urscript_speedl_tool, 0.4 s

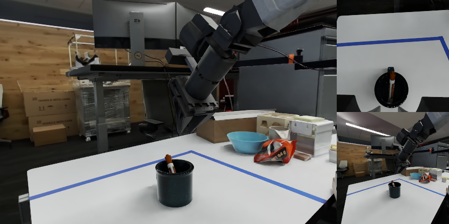R 40 107 470, -39 68 62, 86 3 51, 29. Camera 311, 0 14 99, 100 2 0

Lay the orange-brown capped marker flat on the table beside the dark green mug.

speedl(in_tool([-0.011, -0.006, 0.049, -0.03, -0.02, 0.02]), a=5)
rq_move(158)
